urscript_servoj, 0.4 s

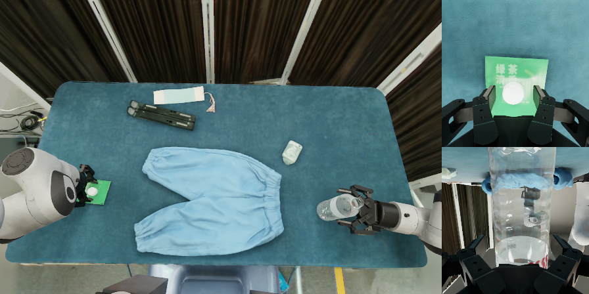R joints -68 46 22 -114 40 83 -19, 394 -373 114, 7 100 0, -100 7 0, 85. L joints 18 11 8 -154 -7 165 -104, 359 438 27, 0 0 -100, 100 2 0, 51. Camera 252 -17 865, 36 3 -93, 12 -99 1
servoj([-1.1904, 0.7972, 0.3812, -1.9875, 0.7037, 1.4454, -0.3247]) # right
rq_move(1) # right
servoj([0.3113, 0.1987, 0.1473, -2.6927, -0.1139, 2.8847, -1.8102]) # left
rq_move(103) # left

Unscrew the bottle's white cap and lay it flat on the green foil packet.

servoj([-1.2011, 0.8024, 0.3642, -1.9376, 0.6864, 1.3930, -0.3081]) # right
servoj([0.2813, 0.1203, 0.1872, -2.7039, -0.0568, 2.8190, -1.8557]) # left
